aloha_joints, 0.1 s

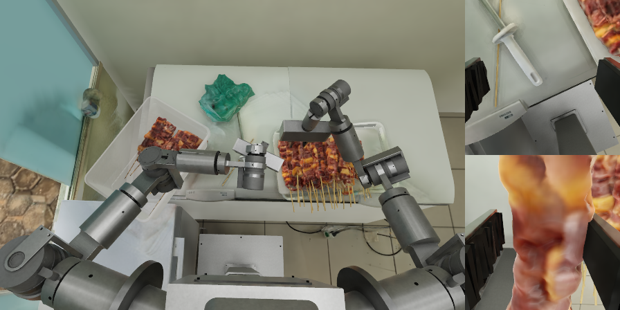R joints 155 -79 -120 -69 33 129 41, 492 -198 229, -1 1 -100, 0 -100 -1, 42. L joints 17 103 -9 -69 -56 98 -69, 420 -49 261, 24 -12 -96, -44 -90 0, 64. Camera 72 42 1310, 32 1 -95, 2 -100 0
[0.299, 1.801, -0.156, -1.204, -0.978, 1.707, -1.199, 0.67, 2.714, -1.376, -2.089, -1.207, 0.578, 2.248, 0.723, 0.44]

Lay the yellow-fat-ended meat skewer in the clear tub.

[0.299, 1.801, -0.156, -1.204, -0.978, 1.707, -1.199, 0.66, 2.747, -1.477, -2.108, -1.092, 0.531, 2.194, 0.918, 0.36]
